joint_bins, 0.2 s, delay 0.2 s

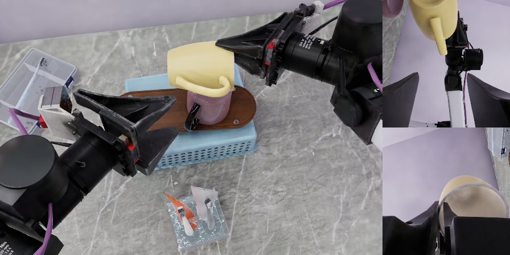R joints 11 96 75 6 -39 94, 440 -84 318, 62 76 -19, -29 0 -96, 7. L joints -31 74 57 4 12 -97, 326 25 328, 71 -68 -20, 26 -2 97, 66. Camera 134 15 743, 38 -6 -92, -14 -99 0

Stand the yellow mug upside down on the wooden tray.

128 128 127 131 127 129 0 128 128 128 128 128 128 191
